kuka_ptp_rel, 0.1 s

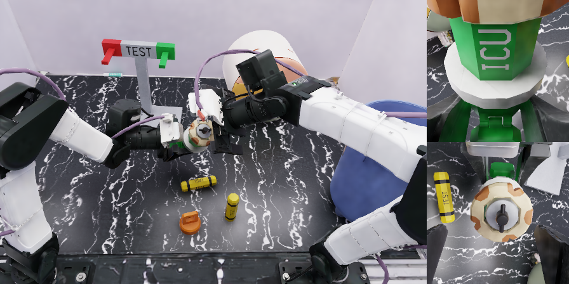R joints 37 75 64 -34 -28 -63, 260 -45 205, 23 74 -63, 86 15 49, 87. L joints -29 102 39 45 47 42, 325 6 97, 21 -96 -19, -88 -10 -47, 46. Camera -254 -10 708, 69 -6 -72, -2 -100 6

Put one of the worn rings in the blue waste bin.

R: PTP_REL {A1 0.08, A2 0.08, A3 0.18, A4 -0.11, A5 0.10, A6 0.03}
R: GRIP(87.1)
L: GRIP(35.3)
